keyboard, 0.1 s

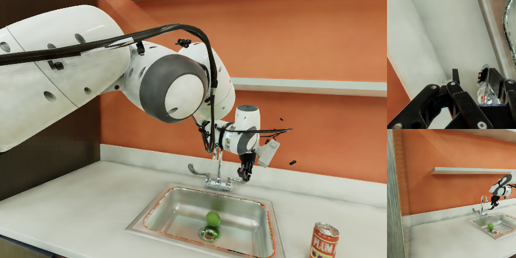R 259 329 794, 22 88 42, -56 46 -69, 39. Camera 427, 1 17 99, 100 -6 0

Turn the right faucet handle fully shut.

> d1 w3 q1 l1
